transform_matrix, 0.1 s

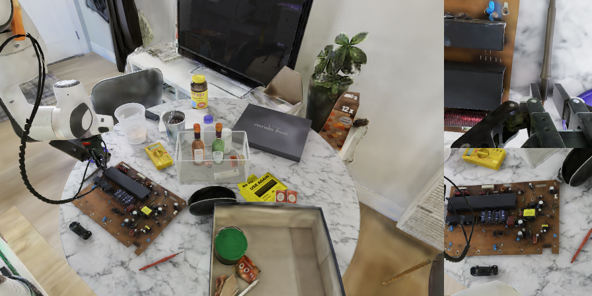R 423 286 13, 0 0 -100, -12 99 0, 22. Camera 133 -471 745, 60 42 -68, 59 -80 3
matrix: -0.993 -0.122 0.002 0.423 -0.122 0.993 0.001 0.286 -0.002 0.001 -1.000 0.013; gripper: 0.022

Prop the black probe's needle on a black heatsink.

gripper: 0.020
